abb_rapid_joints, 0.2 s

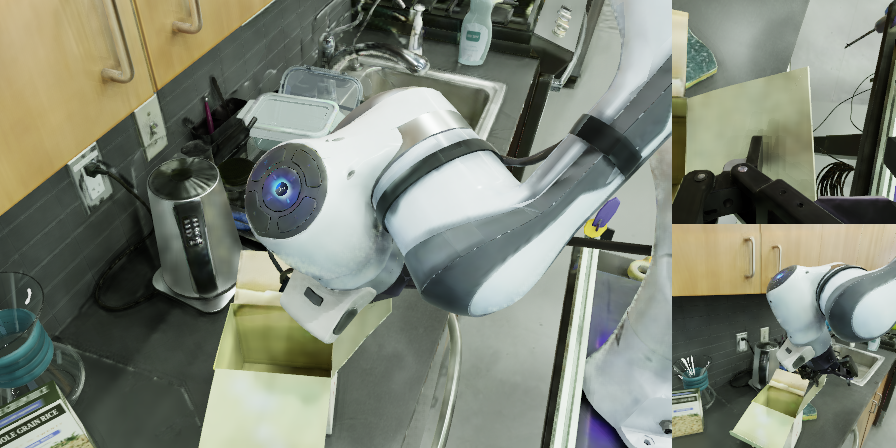R joints 28 -8 3 -145 -23 108 -67, 317 88 271, -18 -53 -83, -90 -25 35, 89. Camera 241 528 801, 26 -67 -69, -93 -36 0
MoveAbsJ [28.3,-8.1,2.6,-145.3,-23.3,107.8,-66.6], vmax, fine, tool0;
g_MoveTo 89.0;

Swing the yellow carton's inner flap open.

MoveAbsJ [28.1,-12.8,2.1,-150.4,-21.9,111.1,-65.9], vmax, fine, tool0;
g_MoveTo 89.4;
